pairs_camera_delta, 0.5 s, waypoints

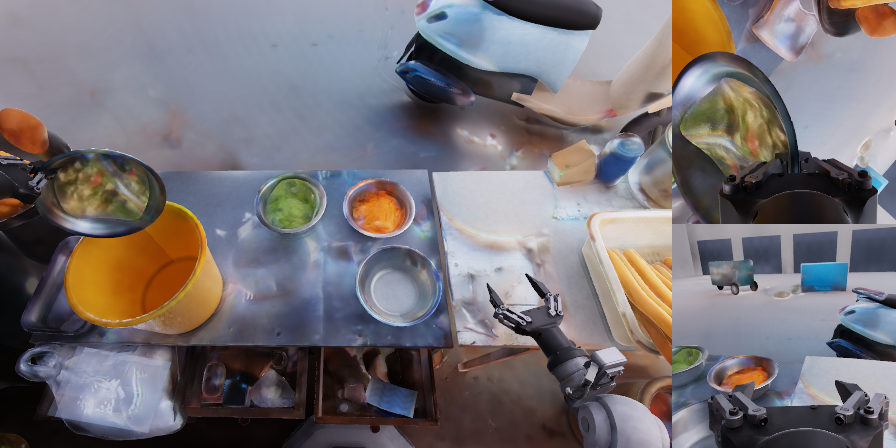R 366 120 726, -22 -66 72, 97 -21 10, 90. L -545 -110 661, -4 -37 93, -69 -66 -29, 10. Camera 974, -3 -50 -86

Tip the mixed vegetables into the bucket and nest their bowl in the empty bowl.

L: position x=-4 y=+34 z=-13 rotation rx=+22.5 ry=-8.2 rz=+6.2 grip=-10
